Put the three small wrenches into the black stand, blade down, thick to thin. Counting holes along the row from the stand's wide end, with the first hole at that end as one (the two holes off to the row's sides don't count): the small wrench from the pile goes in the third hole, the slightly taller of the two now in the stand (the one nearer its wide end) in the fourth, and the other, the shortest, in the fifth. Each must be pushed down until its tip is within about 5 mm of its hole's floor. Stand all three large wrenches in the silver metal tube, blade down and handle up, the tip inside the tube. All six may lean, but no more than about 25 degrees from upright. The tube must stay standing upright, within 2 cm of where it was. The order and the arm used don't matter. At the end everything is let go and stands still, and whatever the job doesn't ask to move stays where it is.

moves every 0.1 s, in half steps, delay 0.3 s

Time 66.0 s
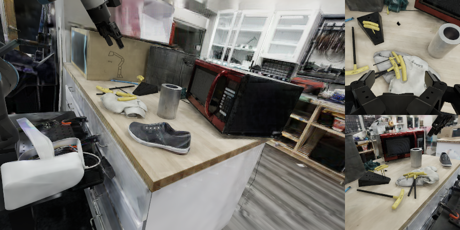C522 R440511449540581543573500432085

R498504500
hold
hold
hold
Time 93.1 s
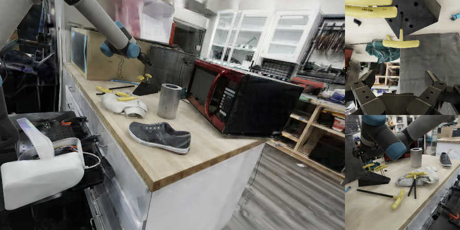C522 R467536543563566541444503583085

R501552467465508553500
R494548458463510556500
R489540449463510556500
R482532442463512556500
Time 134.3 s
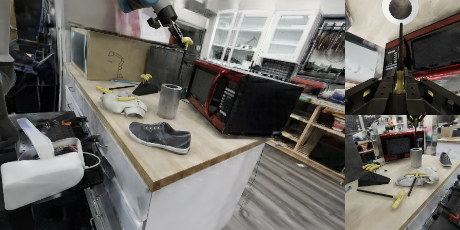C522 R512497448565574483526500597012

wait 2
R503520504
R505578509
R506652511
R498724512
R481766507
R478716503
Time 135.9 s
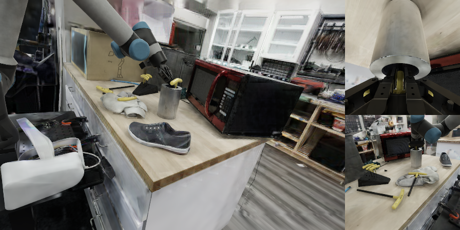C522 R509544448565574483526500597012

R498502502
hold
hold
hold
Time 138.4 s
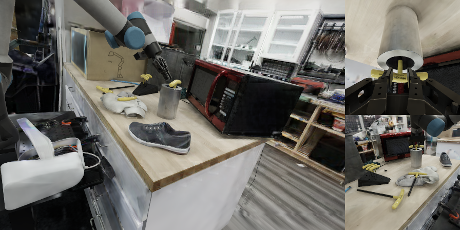C522 R500531451565574483525500597026

R490466501
R496476501
R500482500
R502484500
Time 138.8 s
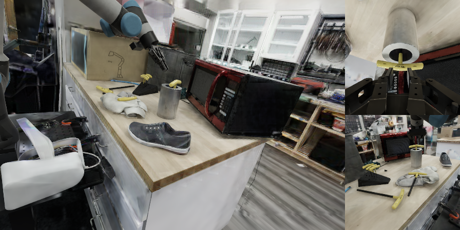C522 R495523452565574483525500597026

R502486500
R502490500
R502494500
hold
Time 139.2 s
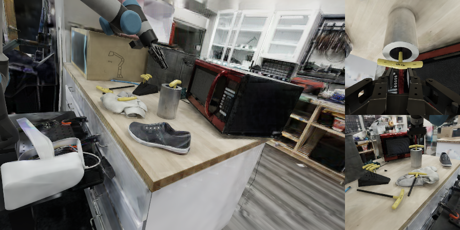C522 R495522452565574483525500597026

hold
hold
hold
hold
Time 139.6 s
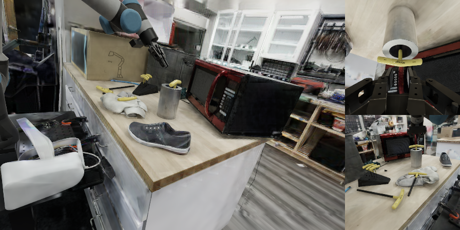C522 R495521452565574483525499597026

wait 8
R496510501501500504500
R489534506502498514500
R477568511506496529500
R460606518513496547500
R437640525517496564500
R409664529524500582500
R381672531529504595500
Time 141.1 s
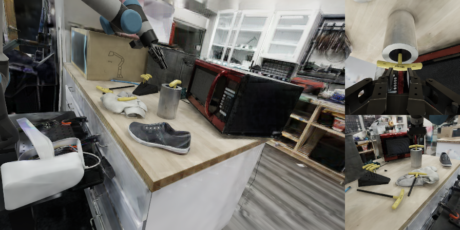C522 R494526453560579485524500597026

R355668534535510604500
R335648535538518610500
R328620538540526612500
R330588540540532610500
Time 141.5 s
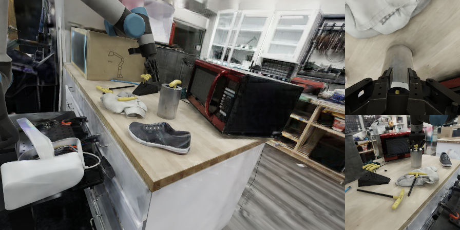C522 R483546457530595494524498597026

R342556542537534602500
R364530541533536592500
R392510537527532575500
R421500529520526556500
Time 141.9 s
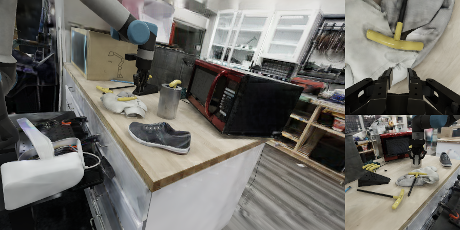C522 R461561462480597512537496593026

R450496519511518537500
R471496512507510521500
R485498506504506512500
R492500503501502506500
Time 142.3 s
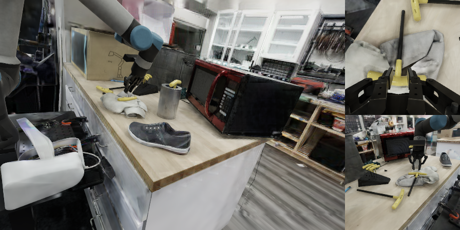C522 R451562465459588523547499588026

hold
hold
hold
hold
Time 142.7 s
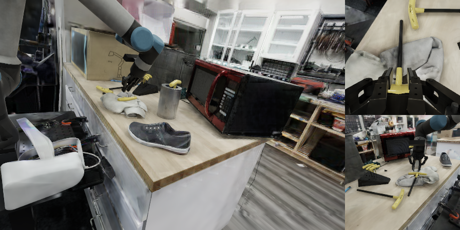C522 R449562466455586525549500587026

hold
hold
hold
R496520503500502500500
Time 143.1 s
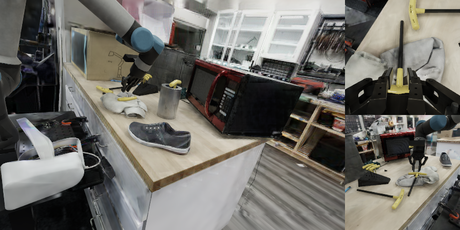C522 R449563466455586525550500587026

R487558506500504500500
R481578507
R480572505
R484552504
R488532502
R492518501
R494510501
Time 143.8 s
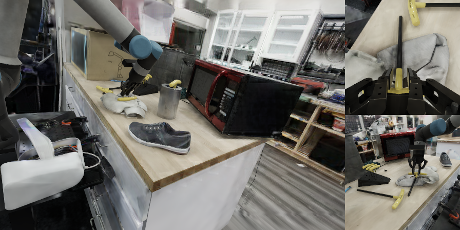C522 R447570467456586526551500586026

R494506499
R496504499
R496502499
hold
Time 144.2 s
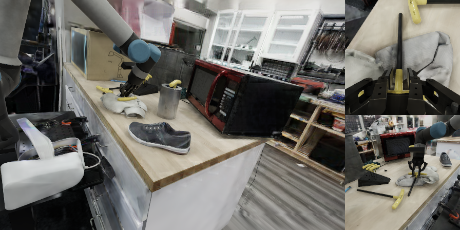C522 R447572467456586526551500586026

hold
hold
hold
hold
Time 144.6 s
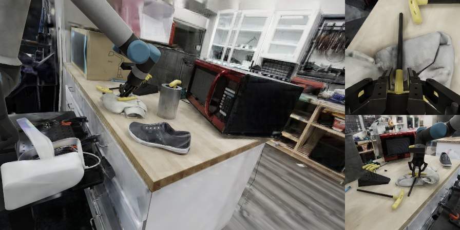C522 R446572467455586526551500586026

R500498500500502500475
R500498500500502500475
R500498500500502500475
hold
R502496500500500498486
R502496500500500498486
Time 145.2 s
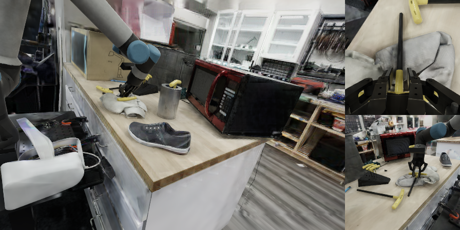C522 R446572467455586526551500586014

R502490500500500498486
R502484500
R508462497499500496490
R516442496497498492490
R533412491493496481490
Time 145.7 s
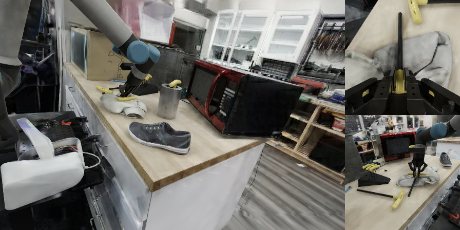C522 R446572467455586526552501586015

R551386489490494471490
R570364484484492460490
R500500500500500500490
R500500500500500500490
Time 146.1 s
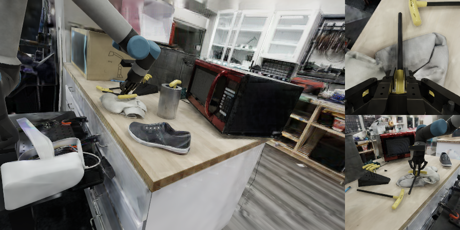C522 R449564466460589523550500586015

R486522504503502508490
R492512501
hold
hold
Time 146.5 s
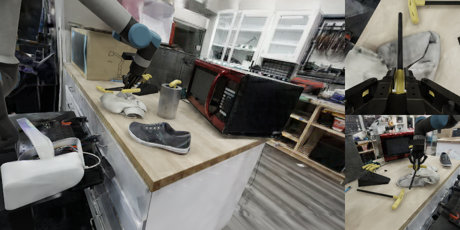C522 R449562466462590522550500587015

R504498499
R504498499
R504492499
R504486499
R508466499499500496490
R514448498499498492490
R529420494494496483490
R543400490490494475490
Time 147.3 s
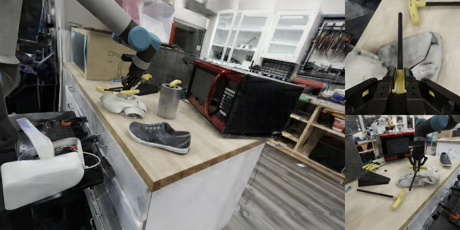C522 R449562465461590522550500587014

R562380483485492464490
R576366479481492454490
R586358478479490448490
R593352475478490445490
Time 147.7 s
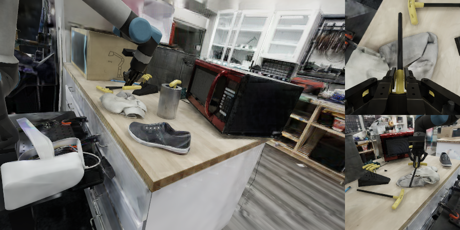C522 R453554464467593519549499587014

R595350474476488443490
R597348474476488441490
R597350474476488441490
R597352474475488439490
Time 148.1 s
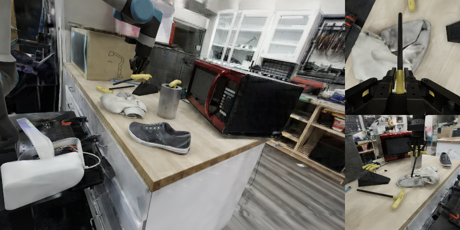C522 R463538462487599509545498589014

R597362474475488439490
R597370474475488439490
R598380476475488439490
R598388476476488441490
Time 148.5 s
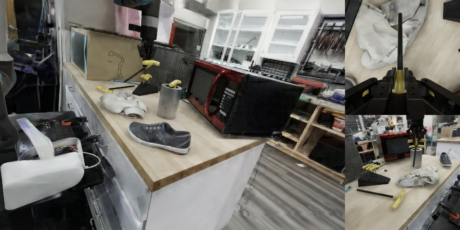C522 R475522458510599499540497592014

R598392476478488441490
R598396476478488441490
R598398476476488441490
R598400476476488441490
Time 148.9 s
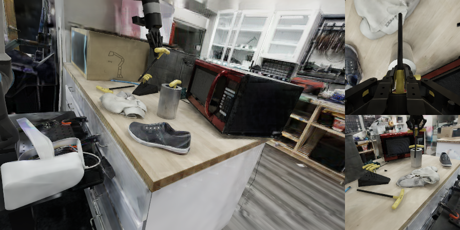C522 R487509455534593490534498594014

R590408477476490445490
R582418478479490448490
R564434483482492458490
R549450487487494467490
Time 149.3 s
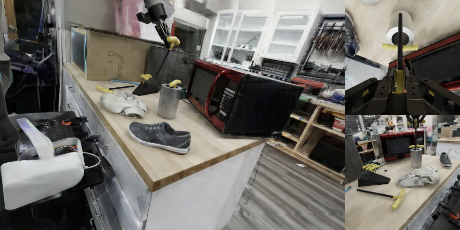C522 R499497452556581484529499596014

R531466492491496479490
R518480496494498487490
R510488499497498492490
R504494499
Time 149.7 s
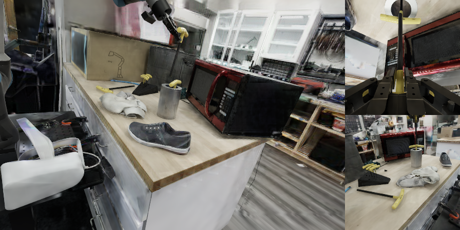C522 R507489450570569480526501597014

hold
hold
hold
hold
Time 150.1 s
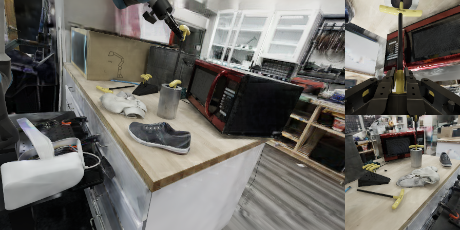C522 R508488450572567480525502597014

hold
R498508500
R496516501
R496528501
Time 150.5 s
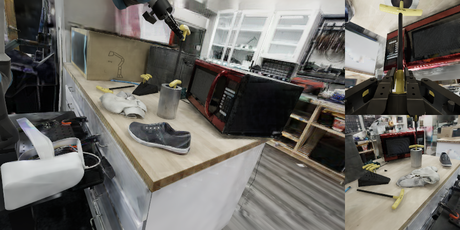C522 R508488450572566480525502597014

R496536499500500502490
R496544499
R496548499
R496548499
R496550501
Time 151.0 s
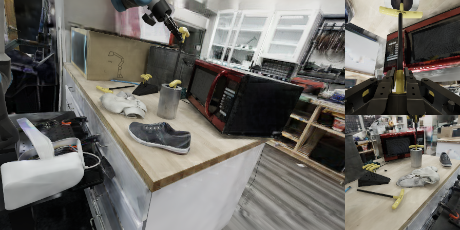C522 R508492449572567480525502597014

R496550501
R496552501
R496552501
R496552501
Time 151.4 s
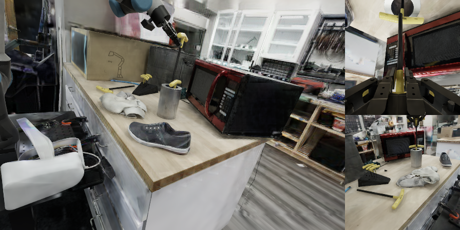C522 R507497449572567480525502597014

R496550501
R496550501
R496550501
R496552499
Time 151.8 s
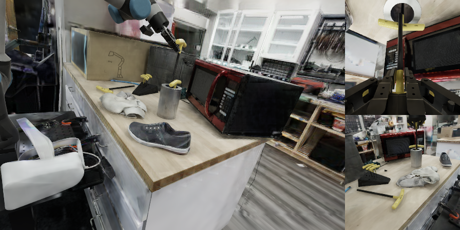C522 R507504449572567480525502597014

R496552499
R496552499
R498552500
R498550500
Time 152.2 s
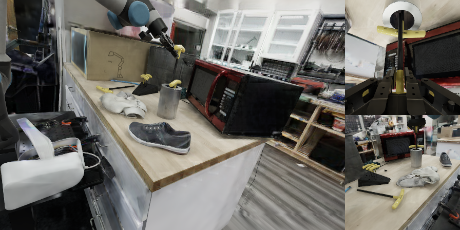C522 R506509449572567480525502597014

R498550500
R496550499
R496550499
R496552499
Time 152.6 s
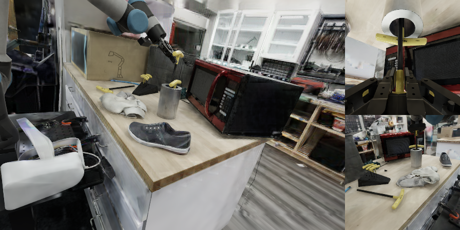C522 R506516449572567480525502597014

R496552499
R496550501
R496548501
R498544500
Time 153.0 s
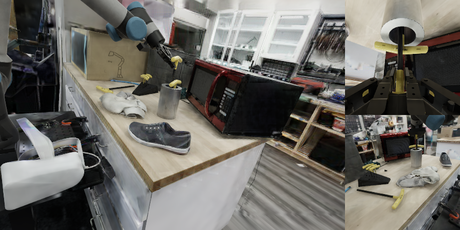C522 R505521449572567480525502597014

R498540500
R498536500
R498534500
R498530500
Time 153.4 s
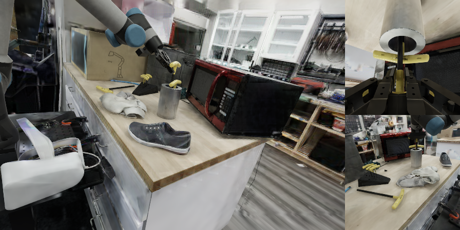C522 R505527449572567480525502597014

R498528498
R498526498
R498522500
R500518500
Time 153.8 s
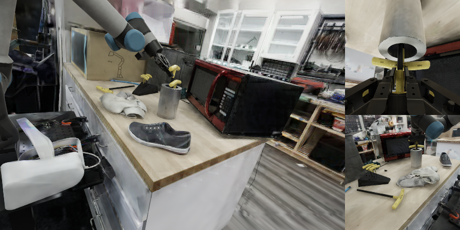C522 R505530449572567480525502597014

R500516500
R500516500
R500516500
R500514500
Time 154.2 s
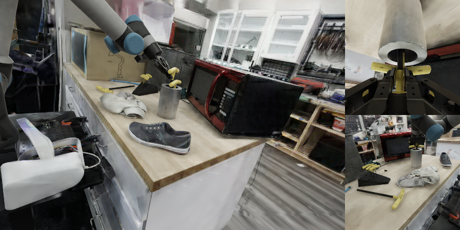C522 R505533449572567480525502597014

R500514500
R500512500
R498512500
R498510500
